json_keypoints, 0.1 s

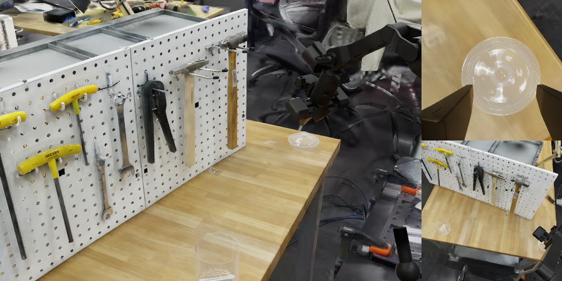R 460 -254 86, 35 -20 -92, -48 -87 0, 46. Camera 13 972 731, 47 -73 -49, -84 -54 0
{"arm": {"points": [417.4, -230.2, 195.7, 475.7, -224.7, 85.9, 443.6, -282.5, 85.9]}}

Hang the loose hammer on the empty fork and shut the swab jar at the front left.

{"arm": {"points": [429.5, -236.5, 164.5, 487.7, -231.8, 54.6, 455.6, -289.2, 54.8]}}
